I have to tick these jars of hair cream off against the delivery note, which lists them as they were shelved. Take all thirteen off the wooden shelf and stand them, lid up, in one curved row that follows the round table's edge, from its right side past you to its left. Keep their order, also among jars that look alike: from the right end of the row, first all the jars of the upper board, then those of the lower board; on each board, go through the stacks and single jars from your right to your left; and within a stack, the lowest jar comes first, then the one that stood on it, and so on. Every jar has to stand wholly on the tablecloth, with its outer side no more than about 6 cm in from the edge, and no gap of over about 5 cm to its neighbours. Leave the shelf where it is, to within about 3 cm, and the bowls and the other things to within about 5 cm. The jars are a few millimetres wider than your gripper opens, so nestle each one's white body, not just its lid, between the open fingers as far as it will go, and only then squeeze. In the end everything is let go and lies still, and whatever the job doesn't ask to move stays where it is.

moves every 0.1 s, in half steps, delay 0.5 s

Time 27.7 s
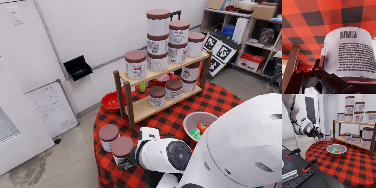C539 R479662347452574547433503426087e565537280

R478490513502498512490e497514508
R479492511502498512490e497514507
R481498511501498510490
R485500508503498508490
R486500504503498506490
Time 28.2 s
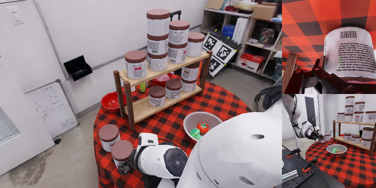C539 R478668348452574547433503426087e563545280

R488498502501498506490
R492498501
R492498501
R492498501
R494498501
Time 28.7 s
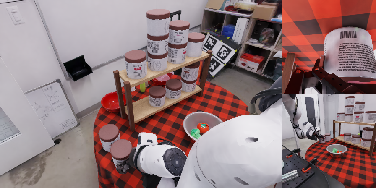C539 R476669350450572548432502426087e562547281

R494498501
R496498503
R498498502
hold
hold
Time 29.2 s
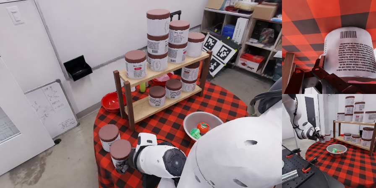C539 R475669350449572547433501426087e562547281

hold
hold
R500498500500500500514
hold
hold
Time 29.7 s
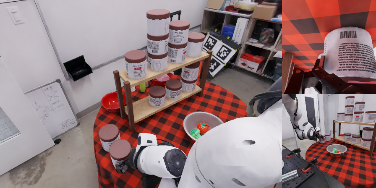C539 R475669350448571547433500426087e562548281

hold
R505504495
R505504495
R518496485
R529488474
R540460466500504498500e512448456
